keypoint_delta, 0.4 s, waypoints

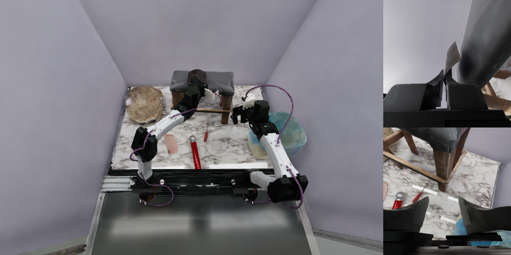R 269 737 478, -29 50 81, 93 -5 36, 83. L 21 620 634, 32 0 95, 8 100 -3, 4. Camera 978, -1 89 46, 100 1 0

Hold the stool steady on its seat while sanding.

R500500500496500498504500502 L510514527503500498505509498
